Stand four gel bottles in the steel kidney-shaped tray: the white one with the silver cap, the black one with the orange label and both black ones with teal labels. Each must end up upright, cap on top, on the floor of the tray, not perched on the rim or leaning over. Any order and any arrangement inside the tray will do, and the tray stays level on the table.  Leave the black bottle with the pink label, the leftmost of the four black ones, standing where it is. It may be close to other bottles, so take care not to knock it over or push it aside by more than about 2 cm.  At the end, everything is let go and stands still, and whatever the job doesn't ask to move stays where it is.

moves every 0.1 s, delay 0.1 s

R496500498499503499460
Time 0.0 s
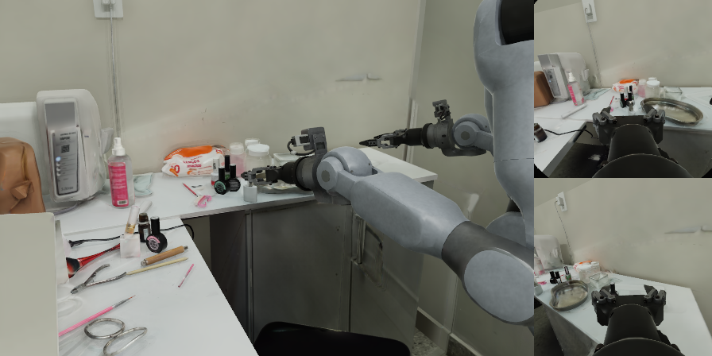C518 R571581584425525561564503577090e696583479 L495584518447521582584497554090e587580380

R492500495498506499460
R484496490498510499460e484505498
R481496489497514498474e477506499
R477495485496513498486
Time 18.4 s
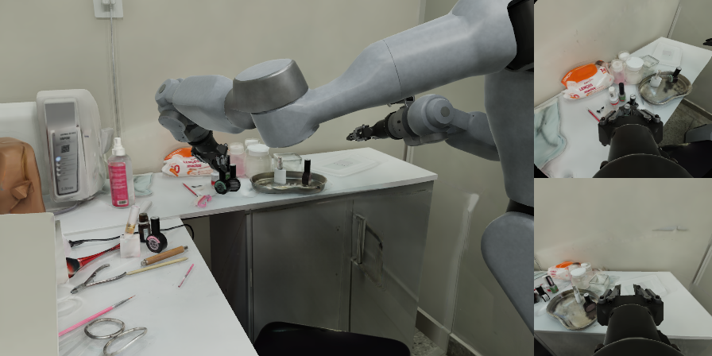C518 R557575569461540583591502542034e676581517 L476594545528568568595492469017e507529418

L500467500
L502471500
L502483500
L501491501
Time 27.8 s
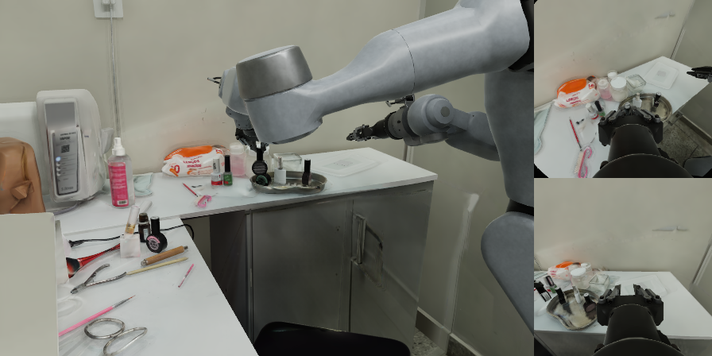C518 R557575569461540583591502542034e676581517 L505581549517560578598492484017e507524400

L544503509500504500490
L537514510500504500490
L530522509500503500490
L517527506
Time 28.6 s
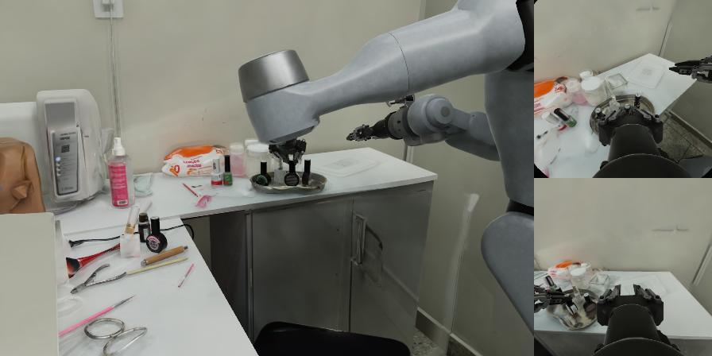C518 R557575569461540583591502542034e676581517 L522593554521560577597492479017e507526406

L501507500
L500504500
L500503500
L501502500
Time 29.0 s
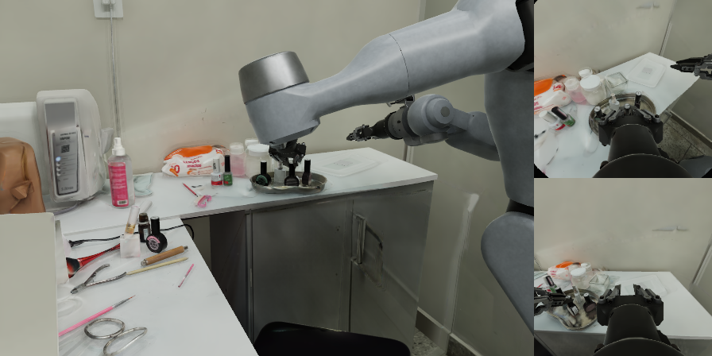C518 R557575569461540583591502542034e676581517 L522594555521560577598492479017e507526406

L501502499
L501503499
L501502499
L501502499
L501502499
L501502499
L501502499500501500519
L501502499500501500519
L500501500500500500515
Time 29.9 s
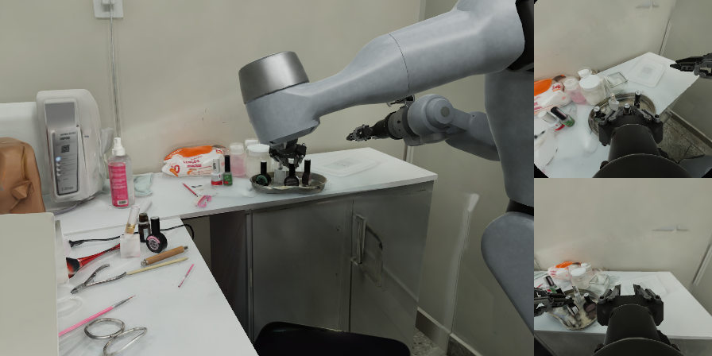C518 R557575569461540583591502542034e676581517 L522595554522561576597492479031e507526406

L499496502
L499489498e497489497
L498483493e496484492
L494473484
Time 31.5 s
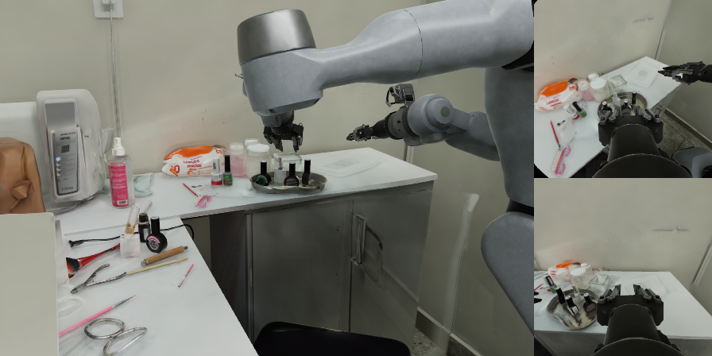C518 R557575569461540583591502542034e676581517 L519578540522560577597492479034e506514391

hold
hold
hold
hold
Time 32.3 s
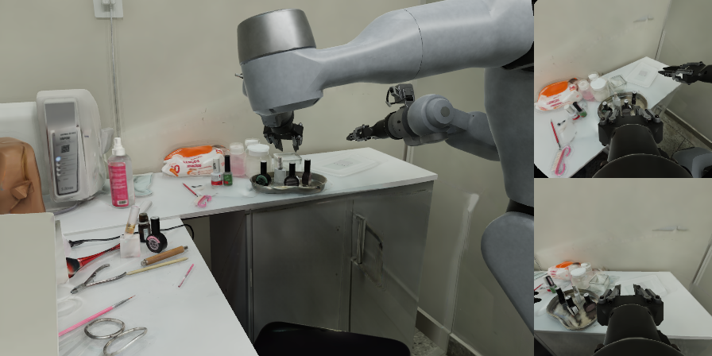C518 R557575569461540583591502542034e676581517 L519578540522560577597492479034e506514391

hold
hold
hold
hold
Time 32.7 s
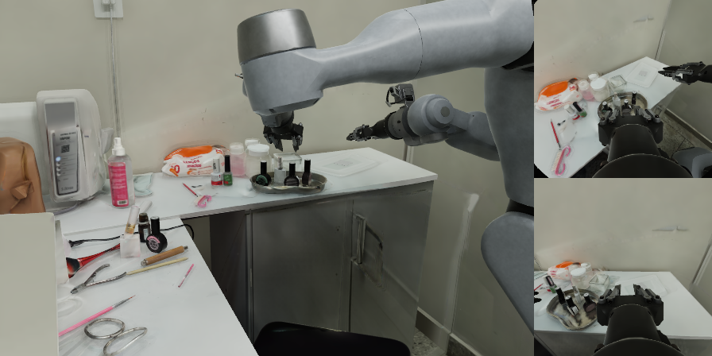C518 R557575569461540583591502542034e676581517 L519578540522560577597492479034e506514391

done
